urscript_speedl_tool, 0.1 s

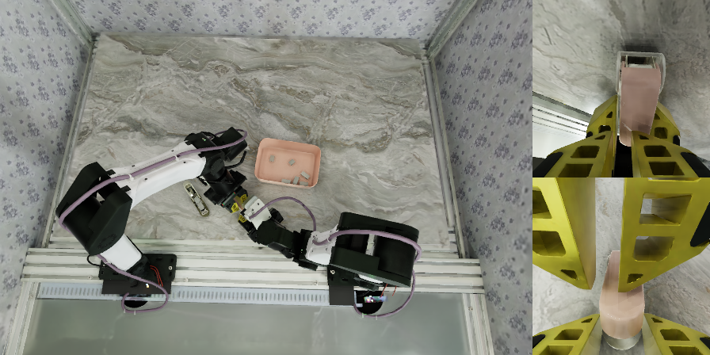R -49 892 187, -63 52 58, 68 0 74, 26. L -71 852 198, 34 87 -36, 68 4 73, 10. Camera 909, 0 95 31, 100 0 0

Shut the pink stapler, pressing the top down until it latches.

speedl(in_tool([0.000, 0.000, 0.000, 0.00, 0.00, 0.00]), a=5) # right
rq_move(255) # right
speedl(in_tool([0.013, 0.005, 0.017, 0.00, 0.00, 0.00]), a=5) # left
rq_move(232) # left
